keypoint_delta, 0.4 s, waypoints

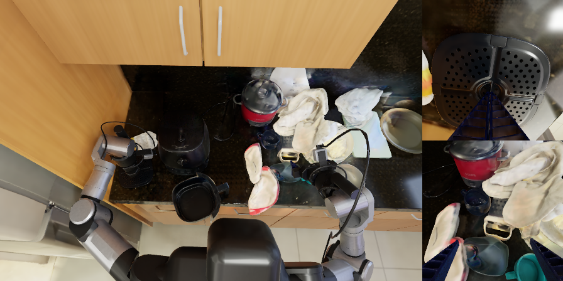R 372 935 375, -17 59 79, 98 0 21, 103. L -365 1105 388, 3 100 0, 37 -1 -93, 4. Camera 1122, -1 90 44, 100 1 0

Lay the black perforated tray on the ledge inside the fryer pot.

L502463492497500503500500495
